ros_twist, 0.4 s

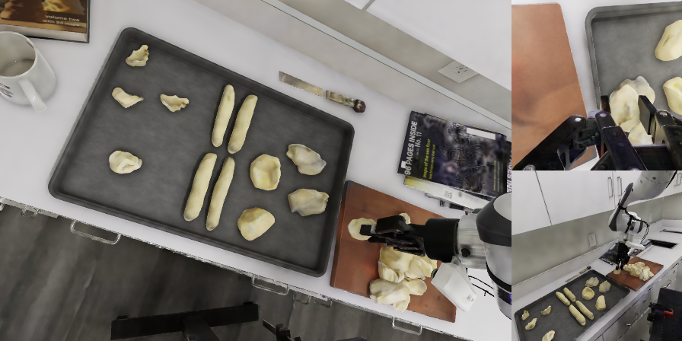R 432 -246 135, 12 42 -90, 45 79 43, 33. Camera 449 200 724, 19 -32 -93, -7 -95 32

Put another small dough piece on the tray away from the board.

twist: {linear: {x: 0.058, y: 0.106, z: -0.008}, angular: {x: -0.02, y: 0.07, z: -0.21}}
gripper: {position: 0.000}
